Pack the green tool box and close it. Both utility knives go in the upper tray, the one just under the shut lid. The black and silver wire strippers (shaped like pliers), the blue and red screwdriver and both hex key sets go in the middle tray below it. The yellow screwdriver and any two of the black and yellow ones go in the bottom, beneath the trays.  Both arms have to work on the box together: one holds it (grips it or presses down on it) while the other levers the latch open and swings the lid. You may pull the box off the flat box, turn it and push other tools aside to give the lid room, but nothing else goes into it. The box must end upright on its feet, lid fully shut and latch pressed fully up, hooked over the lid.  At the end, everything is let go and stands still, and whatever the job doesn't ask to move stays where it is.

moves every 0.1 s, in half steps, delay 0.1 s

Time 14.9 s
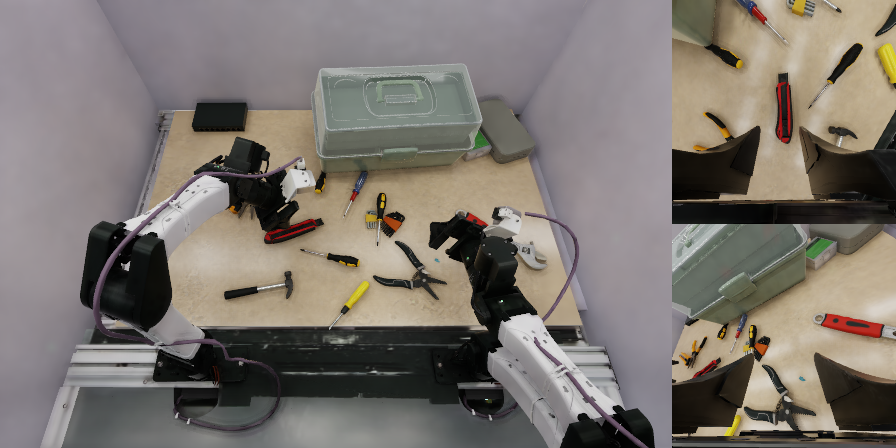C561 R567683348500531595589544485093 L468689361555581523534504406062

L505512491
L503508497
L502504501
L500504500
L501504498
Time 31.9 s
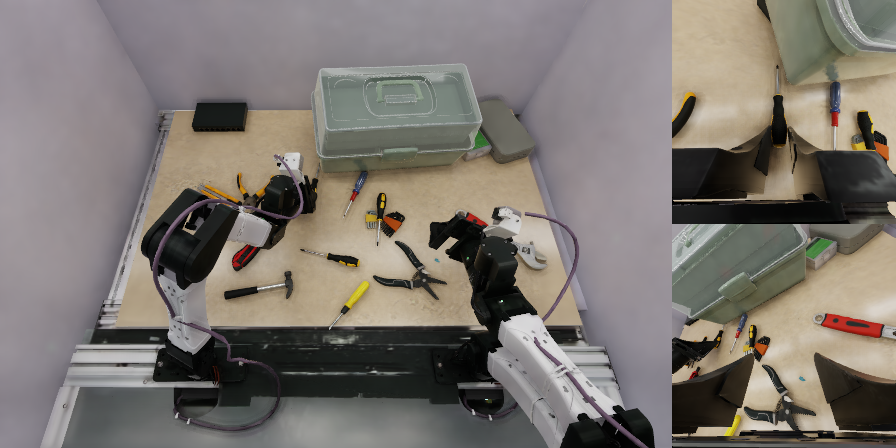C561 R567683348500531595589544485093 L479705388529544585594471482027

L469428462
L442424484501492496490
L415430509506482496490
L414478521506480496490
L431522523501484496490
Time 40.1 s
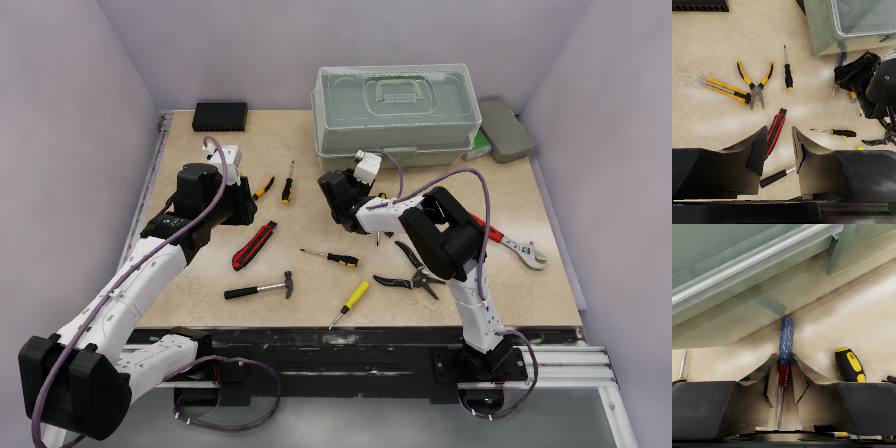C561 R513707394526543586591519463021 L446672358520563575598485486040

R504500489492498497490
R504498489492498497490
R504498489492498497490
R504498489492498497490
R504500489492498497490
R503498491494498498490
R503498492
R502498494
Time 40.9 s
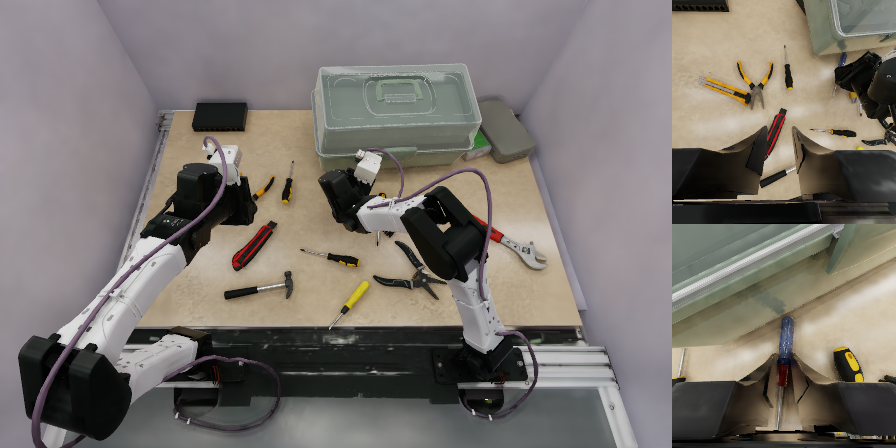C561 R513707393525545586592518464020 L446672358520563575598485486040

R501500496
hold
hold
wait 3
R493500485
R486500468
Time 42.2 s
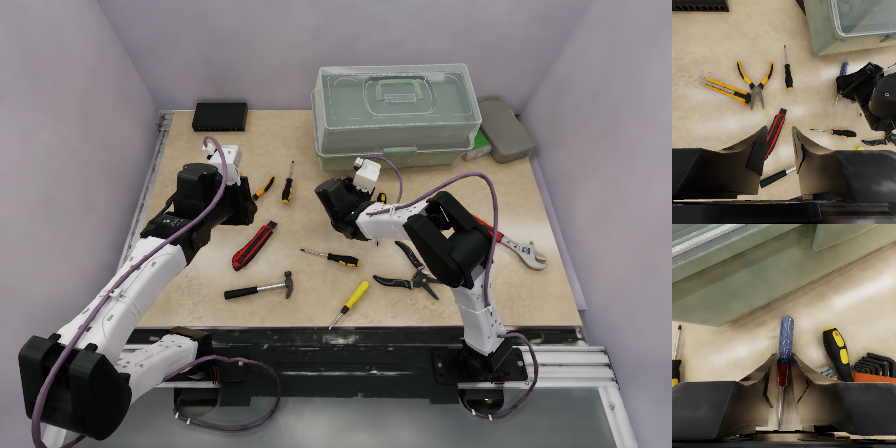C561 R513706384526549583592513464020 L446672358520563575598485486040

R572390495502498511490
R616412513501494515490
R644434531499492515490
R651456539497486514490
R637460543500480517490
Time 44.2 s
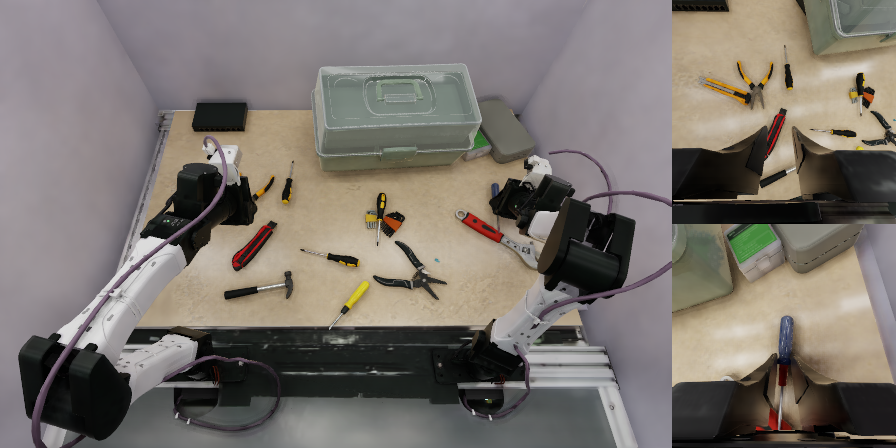C561 R611706383498554584597521489020 L446672358520563575598485486040

R509500560522492486490
R505496548517494489490
R503492541514494490490
R501492534509496492490
R502492532509496492490
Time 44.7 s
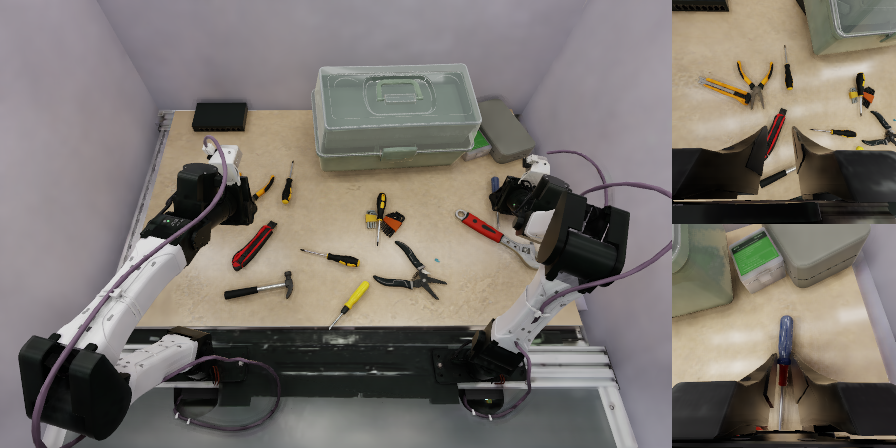C561 R612707387497548587598519493020 L446672358520563575598485486040

R502492532509496492490
R502492532509496492490
R501492528506496494490
R502492518506498496490
R503492510504500495490
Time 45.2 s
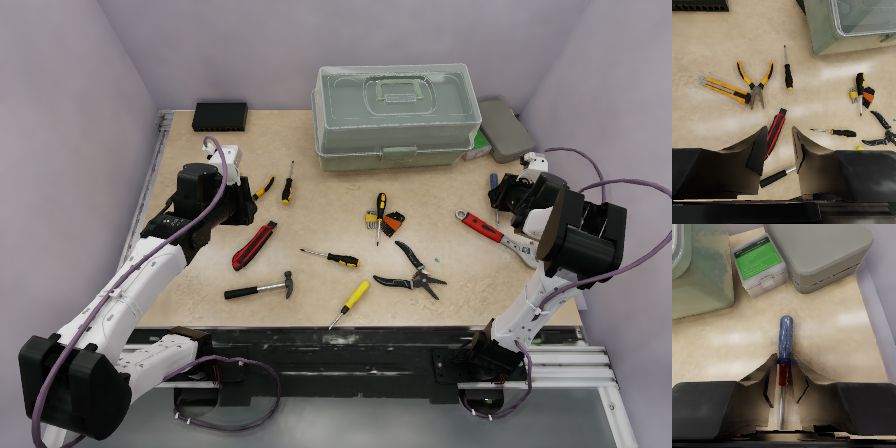C561 R611707390497547588598517494020 L446672358520563575598485486040

R503494510
R503494510503500497516 L531508509497498501500
R503492510505498498516 L562514517
R503468499503500497515 L606522530495498502500
R505444485 L632524539495496502500
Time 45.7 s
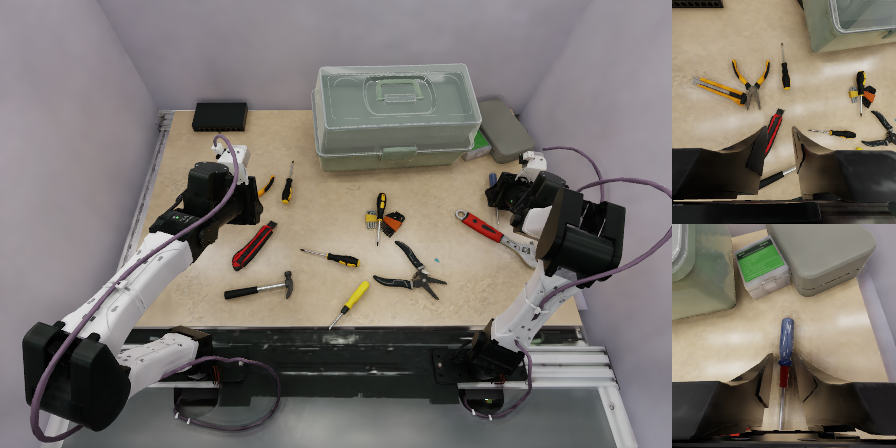C561 R611707391496546589599516496033 L452674359520565573598486485040

R498416461499500497500 L640520548497490503500
R492388442497500497500 L641518553497486503500
R484372423496498492500 L637518551499484504500
R473384406490496492500 L633520550499482504500
R466412391481496493500 L631526543500484506500
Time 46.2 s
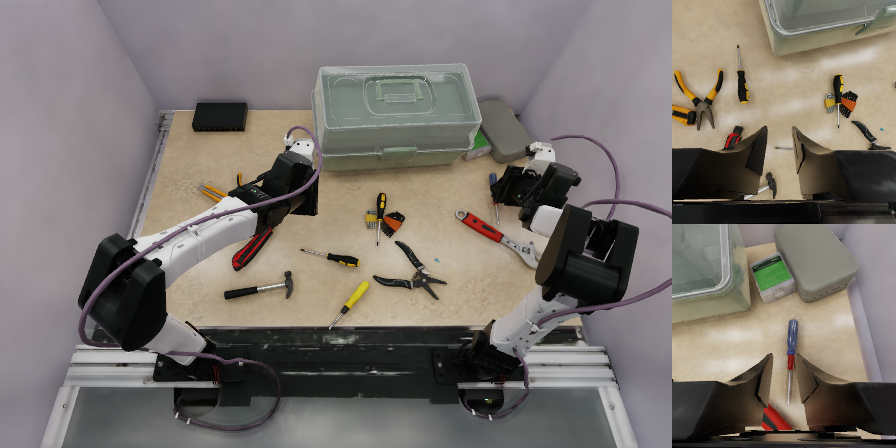C561 R609691385496548588599513497034 L483680368520569570598489482040

R461436381474496495500 L629532538499486510500
R461450379472498497500 L626536533500488513500
R463454379470498496500 L624538532499490515500
R468462396473498497500 L609536527499490515500
R474464415480498497500 L596534522499490516500
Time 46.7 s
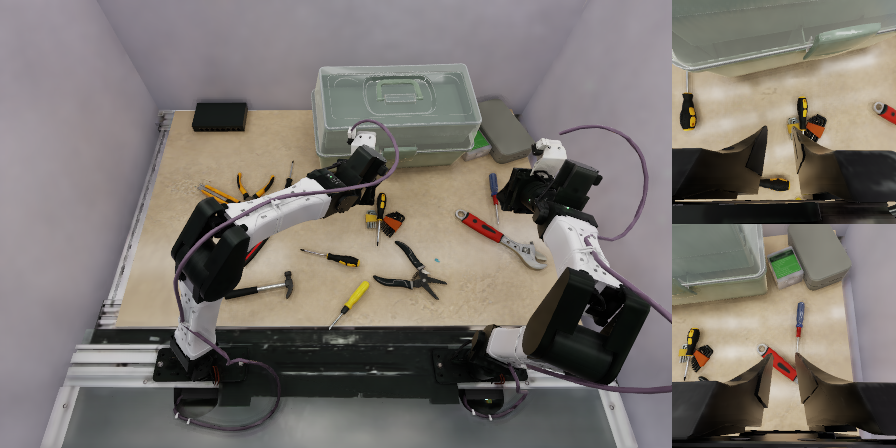C561 R602677367496558582600509499034 L515685378517568571598492484040

R484470448489498496500 L567530515499490516500
R491474470 L546526507497490516500
R496478486 L511524498495492515500
R500474494 L490518492495492515500
R502470501508500496500 L477516488495494513500
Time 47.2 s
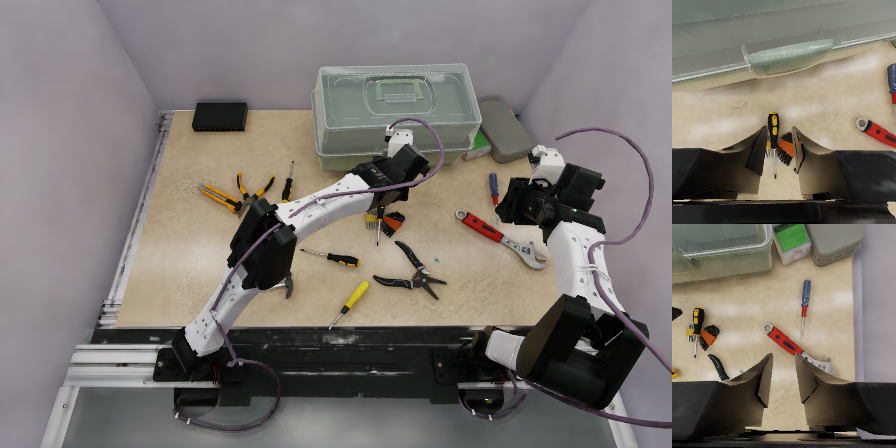C561 R599676358495566575600509499034 L531688383514567573599495486040

R503468503510500497500 L478510490496494511500
R503468503510500497500 L482510492497496508500
R503476503508500496500 L484508492497496508500
R502488501 L487508494498496506500
L490506492498496506500
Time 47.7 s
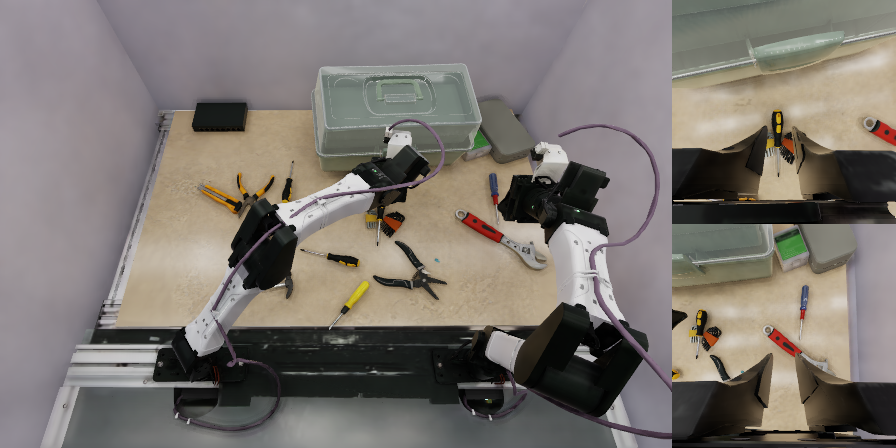C561 R599672359496564577600507500034 L530689382511568572599498487040

R502504501 L494504494
R502504501 L498502495
R502504501 L503500499
R502504501
R502504501
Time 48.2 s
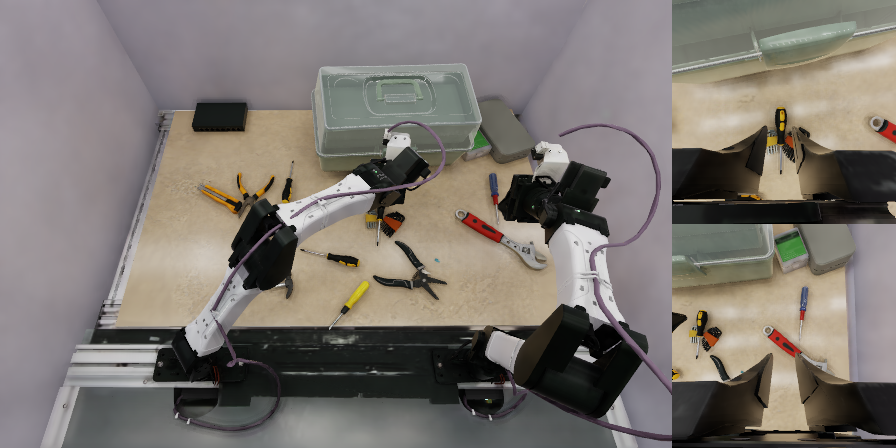C561 R599672359496563577600507500034 L528690381508569572599500489040

hold
hold
hold
hold
hold
hold
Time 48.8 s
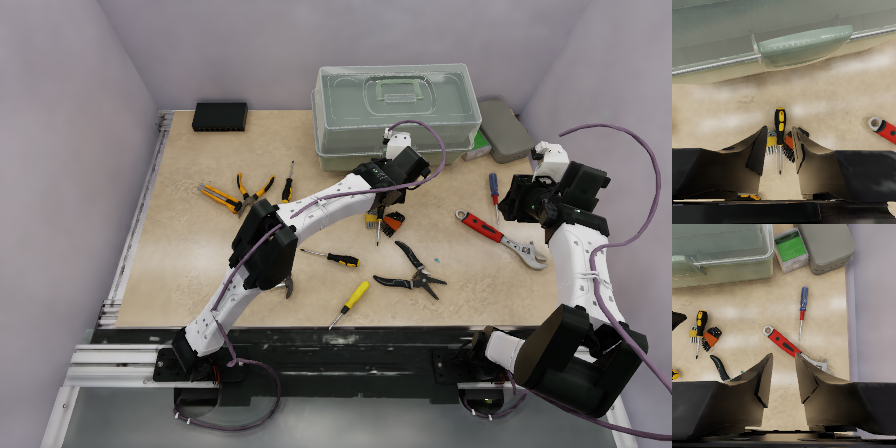C561 R599672359496563577600507500034 L528690381508569572599500489040

hold
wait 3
L501524504
L501548509500502500500
L502568513
L497588514
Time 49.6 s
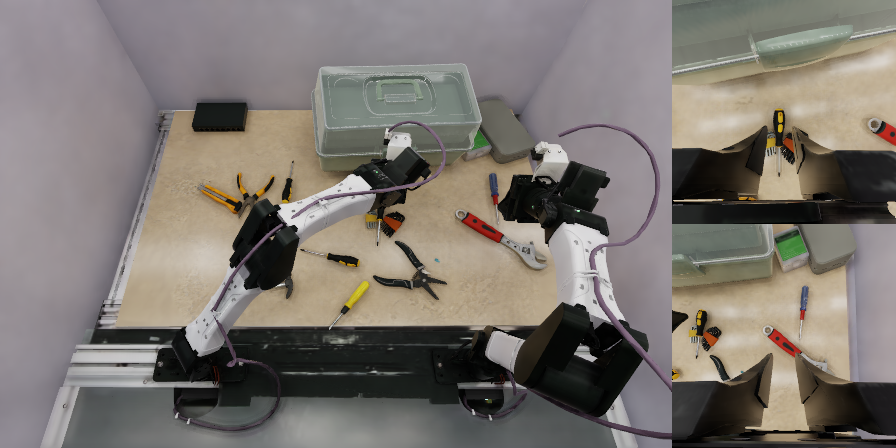C561 R599672359496564577600507500034 L529691382509569572599499489040

L498580512
L499564510
L498544512
L497534514
L495536513
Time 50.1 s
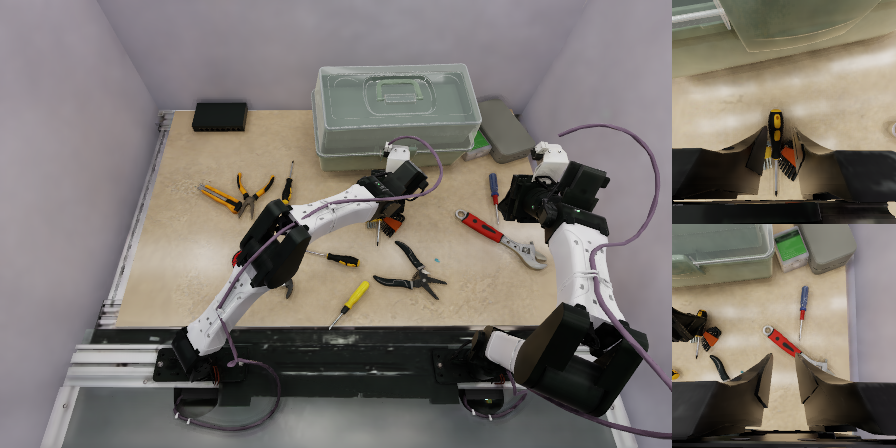C561 R599672359496564577600507500034 L531702383509569572599499489040

L492544512
L489540509
L485534506
L485526506
L485520506
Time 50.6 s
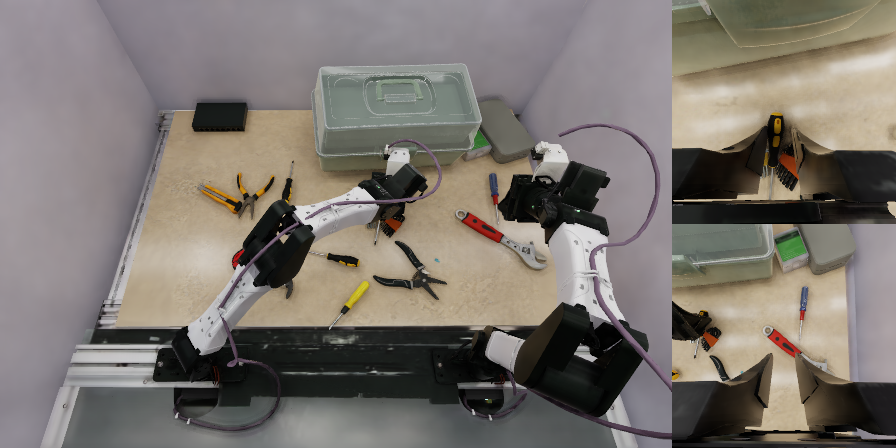C561 R599672359496563577600507500034 L531705384509568573599499489040

L485518506
L486520504
L486516504497504503460
L493508502499504502460
L500500500500504500474
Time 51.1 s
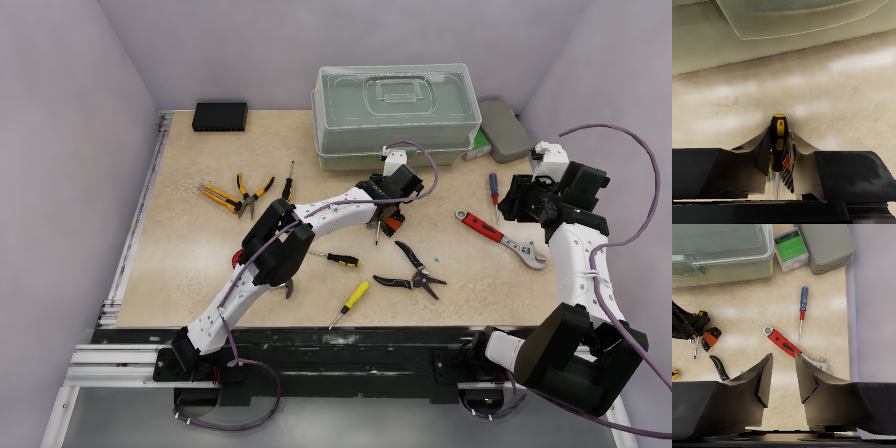C561 R599672359496563577600507500034 L530708384509569572599500488026

L499500496500502500474
L498500495498500499474
L498502493
L496502492
L496502492
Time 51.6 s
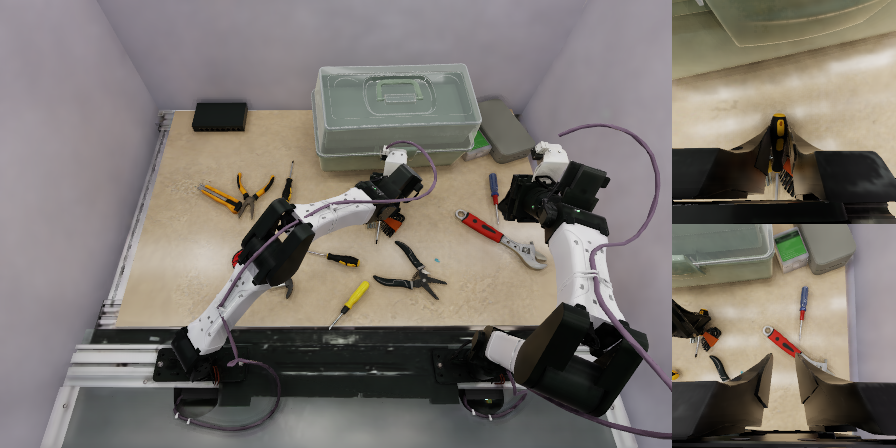C561 R599672359496563577600507500034 L530708385510568573599499487027

L496502492
L496502492
L496502494
L496502494
L496502494
L496500494
L496502494
L497502497
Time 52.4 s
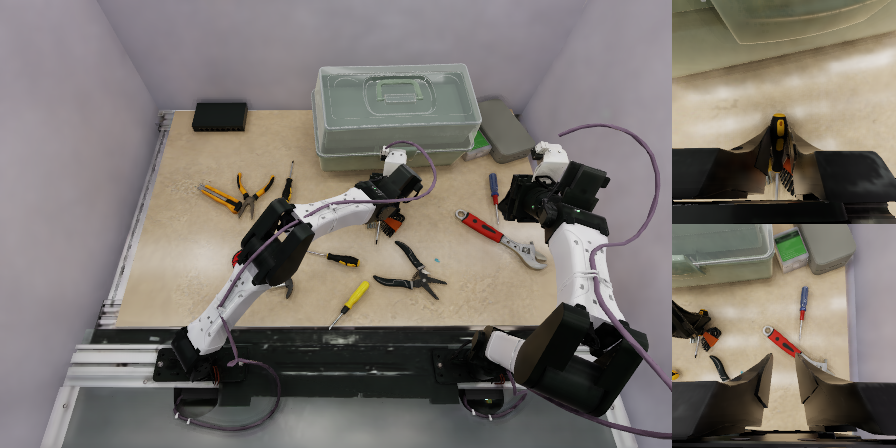C561 R599672359496563577600507500034 L530708385510569572599499487027

hold
hold
hold
L498472493
L497442484
L474414478
